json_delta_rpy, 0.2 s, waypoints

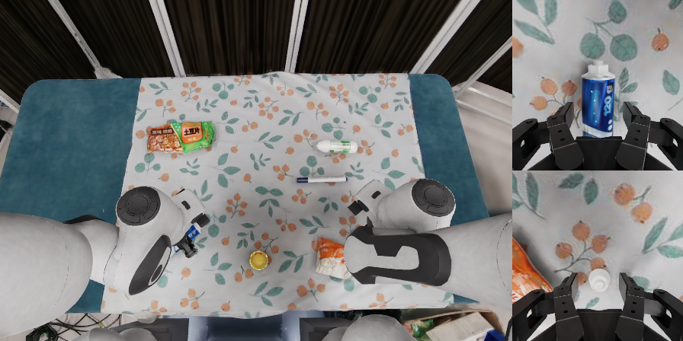R 300 -329 22, 0 1 -100, 64 -77 0, 48. L 283 151 26, -1 0 -100, -76 -65 1, 58. Camera 157 -37 853, 35 0 -94, 0 -100 0

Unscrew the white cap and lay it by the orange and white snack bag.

{"right": {"position": {"x": -0.9, "y": -0.8, "z": 66.5}, "rotation": {"roll": 0.3, "pitch": 0.1, "yaw": 0.1}}, "left": {"position": {"x": -0.9, "y": -0.8, "z": 66.4}, "rotation": {"roll": 0.0, "pitch": -0.5, "yaw": -0.7}}}
